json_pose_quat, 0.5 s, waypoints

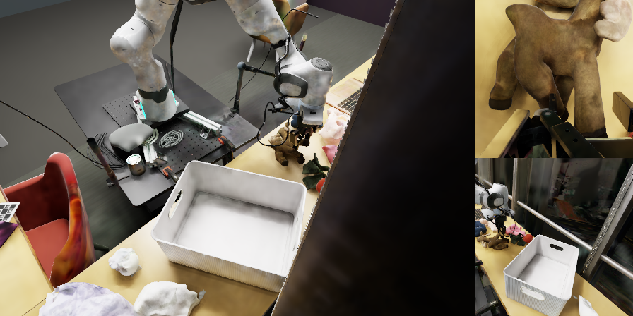R 515 358 68, 0 0 -100, -2 100 0, 60. Camera 964 -311 827, -53 41 -74, 61 79 0
{"arm": {"position": [0.515, 0.358, 0.068], "rotation": [0.000, -0.011, 1.000, -0.002], "gripper": 0.060}}

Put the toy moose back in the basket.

{"arm": {"position": [0.514, 0.357, 0.068], "rotation": [0.000, -0.010, 1.000, -0.003], "gripper": 0.020}}
